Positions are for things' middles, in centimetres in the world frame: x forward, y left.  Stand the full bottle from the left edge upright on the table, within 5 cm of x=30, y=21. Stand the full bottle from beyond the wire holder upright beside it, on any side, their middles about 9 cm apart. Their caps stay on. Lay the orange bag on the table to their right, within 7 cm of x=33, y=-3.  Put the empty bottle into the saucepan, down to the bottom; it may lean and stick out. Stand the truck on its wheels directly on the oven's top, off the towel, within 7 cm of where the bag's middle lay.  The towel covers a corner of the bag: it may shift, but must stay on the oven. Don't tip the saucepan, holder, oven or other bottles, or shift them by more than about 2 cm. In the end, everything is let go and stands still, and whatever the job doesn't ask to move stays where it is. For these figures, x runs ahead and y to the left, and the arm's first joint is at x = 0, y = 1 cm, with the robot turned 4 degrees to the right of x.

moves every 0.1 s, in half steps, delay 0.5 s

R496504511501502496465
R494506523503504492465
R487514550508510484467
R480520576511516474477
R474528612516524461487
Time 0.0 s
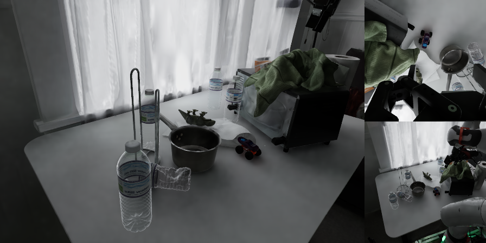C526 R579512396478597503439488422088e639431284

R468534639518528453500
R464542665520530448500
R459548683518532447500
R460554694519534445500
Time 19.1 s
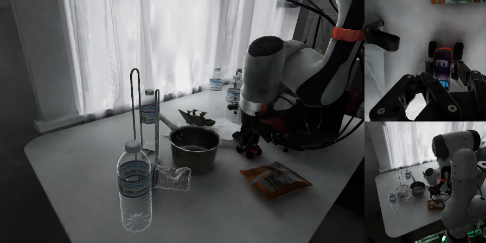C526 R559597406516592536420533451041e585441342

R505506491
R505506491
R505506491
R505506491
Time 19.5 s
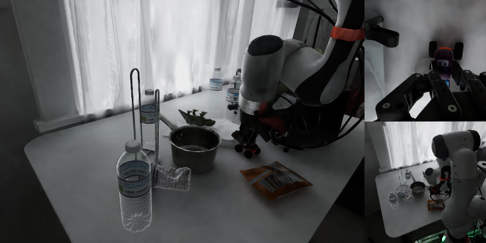C526 R558597407515592537420533451027e585441342

R505506491
R505506491
R505506491
R505506491
R505506491
R505506491
R505506491
R505506491
R502488488
R497472484
R480440485
R464406487496500499490
R441378505496498501490
R428360519495496502490
R435356545492494506490
R447360568489494507490
R475366597489494507490
R494374614488492504490
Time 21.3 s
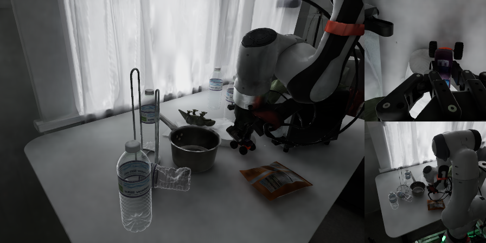C526 R550590408513592536418531451026e587438338

R515382626488492504490
R525390629488492504490
R533396630488494504490
R537404630485492505490
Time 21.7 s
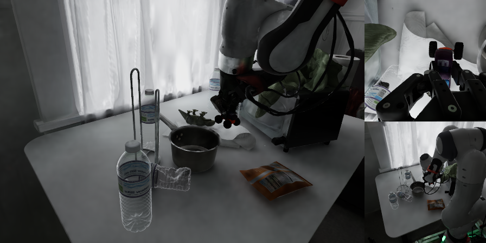C526 R539570418507594533417524449026e593434333

R544414630485492507490
R552422630485492507490
R568436627484490509490
R581444621483490511490
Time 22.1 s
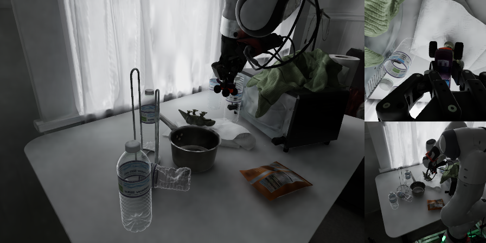C526 R541554437504595532417521448026e596433334

R603464606483490513490
R618478592482488515490
R625492573482488515490
R626500563484488516490
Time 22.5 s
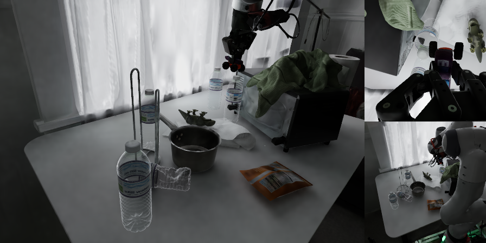C526 R553538460500596529417516447026e598436340

R602510548487490514490
R580520537489490513490
R539536522490490511490
R507548509492490510490
